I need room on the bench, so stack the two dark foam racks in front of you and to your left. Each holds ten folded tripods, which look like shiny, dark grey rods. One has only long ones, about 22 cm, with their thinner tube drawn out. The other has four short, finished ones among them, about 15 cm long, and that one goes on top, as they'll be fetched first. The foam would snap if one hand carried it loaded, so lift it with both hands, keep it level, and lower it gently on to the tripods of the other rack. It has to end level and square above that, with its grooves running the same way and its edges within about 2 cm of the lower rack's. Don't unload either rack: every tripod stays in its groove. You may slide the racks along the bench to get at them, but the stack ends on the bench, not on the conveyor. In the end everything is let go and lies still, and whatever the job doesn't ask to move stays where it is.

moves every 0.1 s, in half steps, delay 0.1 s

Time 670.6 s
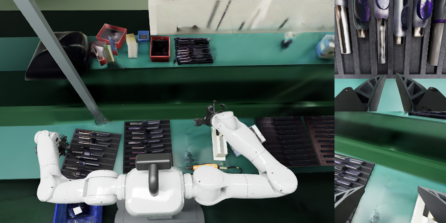C562 R556772381471582550592509538089e617712284 L342832344500600500488500401028e379746277

R402592532493482510500e478572589
R386596525493480510500e468578590
R373600516493478510500e456580589
R358606503494474508500e444580589
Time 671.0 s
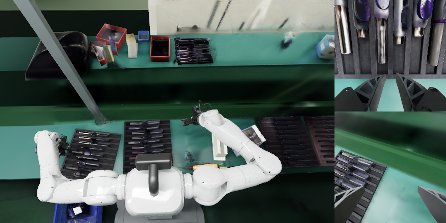C562 R536790388461581543586516548089e612727302 L342832344500600500488500401028e379746277

R346608488494472506500e430580586
R333604474496470504500e419578581
R326598459498468502500e409576572
R321590445500464502500e400570564
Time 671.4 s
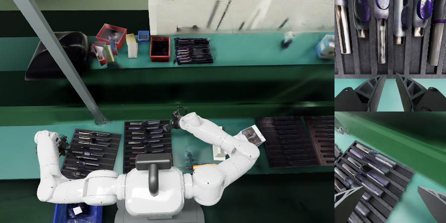C562 R506811386451581533575519564089e598742318 L342832344500600500488500401028e379746277

R320582431502464502500e392562555
R323570421504464502500e389556545
R327558411506462502500e385548537
R333546407510462503500e386540527
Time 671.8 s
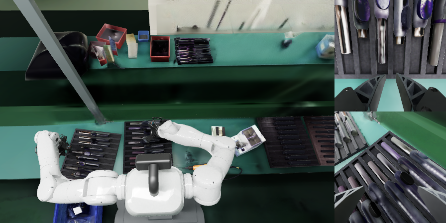C562 R466827371443579521553517583089e574755329 L342832344500600500488500401028e379746277

R344534402512462503500e387534519
R356524401512464503500e391526509
R370514406512468503500e400520504
R383506411512470503500e408514498
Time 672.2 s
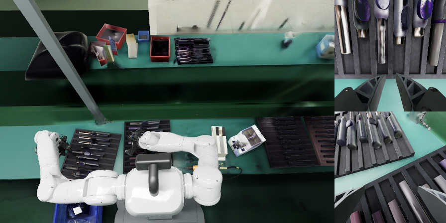C562 R440832355438577514534510594089e555760332 L342832344500600500488500401028e379746277

R399500418512474505500e420508495
R416498429512478505500e432504494
R436498442510482503500e446502493
R454496459506486502500e460502494
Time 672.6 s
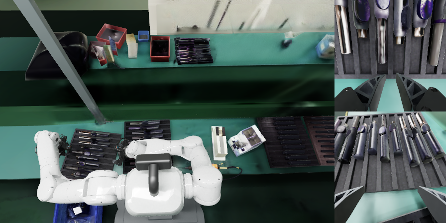C562 R421832340433574510517502599089e540762332 L342832344500600500488500401028e379746277

R474498474504492502500e478500497
R491500489e490500497
R498502496
hold
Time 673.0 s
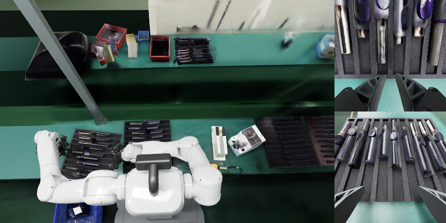C562 R417831336432573508512500599089e536762331 L342832344500600500488500401028e379746277

hold
hold
R494508500500500500460 L502508500
R490514499500500500460 L502514500
R488516497500500500460 L502516500
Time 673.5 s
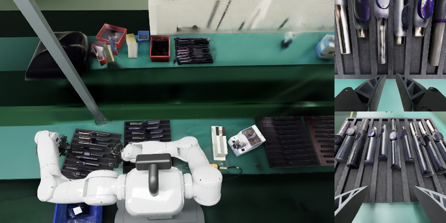C562 R416832336432573509512500599067e535762331 L342833344500600500488500401028e379747277

R492512498500500500471 L502508500
R494512498500500498483 L502508502e492486503
R494512498500498498494 L500512500e492484503
R494512498 L494508496
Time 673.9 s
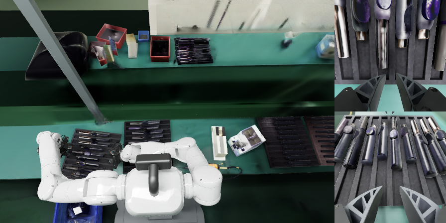C562 R414835336433573508512500599029e533763330 L343836345500600500487500401028e379747278

R496512500 L496508500
R498510500 L498504502
R498508498 L500506500
R498510498 L500508500
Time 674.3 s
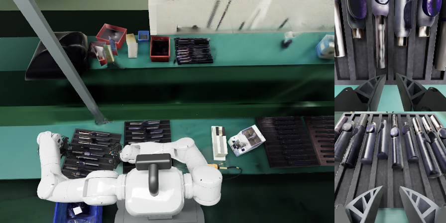C562 R414837336433573508512499599029e531763329 L343837345500600500488500401028e379746279

R498510498 L500510500
R498510498 L502508500
R498508498 L502506500e496492504
R498508498 L500508500e496492504
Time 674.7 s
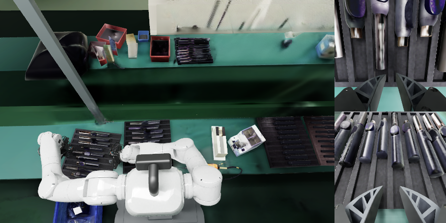C562 R413838337433573508512499599029e531763329 L343839345500600500488500401028e380747279

R498510498 L494506498
R498510498 L496504500
R500510496 L498506500
R500508498 L500508502
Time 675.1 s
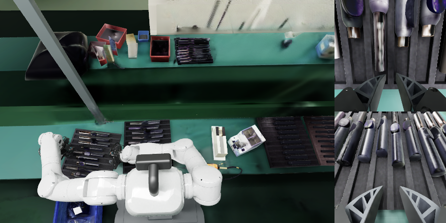C562 R413840336433573508512499599029e530763328 L343840344500600500488500401028e379746280

R500510498 L500508502
R500510498 L500508502
R500506496 L500506500
hold
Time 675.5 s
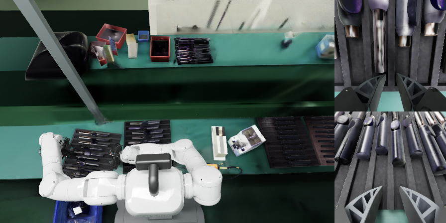C562 R413842336433573508512499599029e530764328 L343842345500600500488500401028e380747280

hold
hold
hold
R498500498500500502471 L500500500500498500472
R500500500500500502471 L500500500500498500472
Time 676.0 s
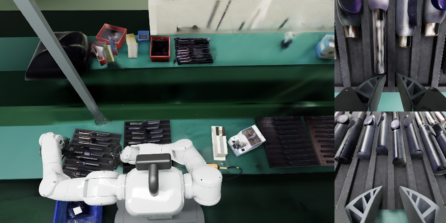C562 R413842336432573508512500599022e529764328 L343842345500600500488500401021e380747281

R502502500500500500484 L500498500500500500485
R502502500500500500494 L500498502502500500495
R502502502500500500494 L500500502502500500494
R502502502500500500494 L502500502500500498494
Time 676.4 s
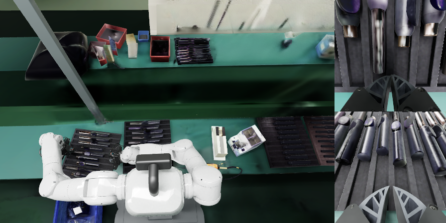C562 R413841336432573508512500599006e530764328 L343842344499600500488499401006e380747280

R502496500 L500494502
R502488500 L500488502
R502478500 L502478502
R498468502 L498466502
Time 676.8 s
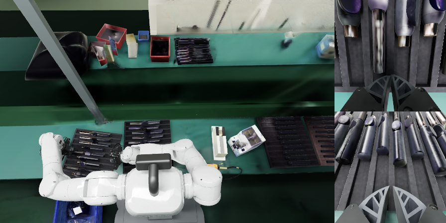C562 R414841336433574508511499599007e530764328 L344841344501600499488499401006e380747280

R496462504 L496462502
R498460504 L496464500
R500462502 L498464500
R502462502 L500464500
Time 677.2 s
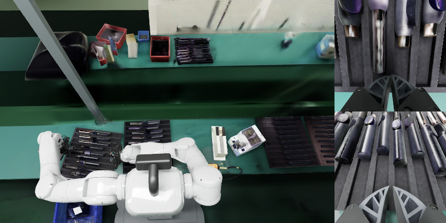C562 R415836336433574508511499599007e533763330 L345836344501600499488500401006e378744278

R504462502 L502466500e485464487
R508466504 L506470502e485462489
R510468503 L508472501
R504478502 L502482500
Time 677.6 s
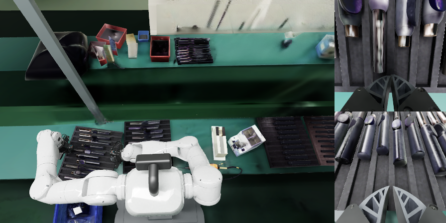C562 R418831336433574508512499599007e536762331 L348831345502600500488500401006e376739276

R496484502 L494490500
R494488504 L492492501
R494488504 L492492501
R494488504 L492492501
R494490502 L492494499
